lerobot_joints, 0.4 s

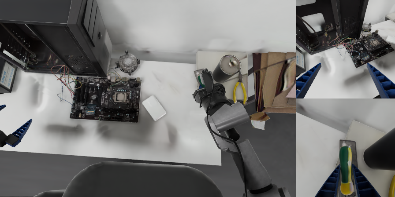R joints -9 -36 19 -103 168 -51 98, 452 -259 57, 66 4 -75, 33 -91 24, 25. L joints 30 25 53 -124 -87 -78 -38, 247 409 244, 75 -31 -58, -40 -92 -2, 101. Camera 165 -30 886, 25 2 -97, 6 -100 0
{"right_j1.pos": -9.2, "right_j2.pos": -36.3, "right_j3.pos": 19.1, "right_j4.pos": -102.7, "right_j5.pos": 167.6, "right_j6.pos": -51.5, "right_j7.pos": 98.5, "right_grip.pos": 24, "left_j1.pos": 29.8, "left_j2.pos": 25.4, "left_j3.pos": 53.4, "left_j4.pos": -124.0, "left_j5.pos": -87.0, "left_j6.pos": -77.6, "left_j7.pos": -37.9, "left_grip.pos": 100}

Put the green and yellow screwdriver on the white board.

{"right_j1.pos": -10.3, "right_j2.pos": -34.8, "right_j3.pos": 18.6, "right_j4.pos": -98.9, "right_j5.pos": 169.2, "right_j6.pos": -49.7, "right_j7.pos": 99.3, "right_grip.pos": 0, "left_j1.pos": 29.8, "left_j2.pos": 25.4, "left_j3.pos": 53.4, "left_j4.pos": -124.0, "left_j5.pos": -87.0, "left_j6.pos": -77.6, "left_j7.pos": -37.9, "left_grip.pos": 100}
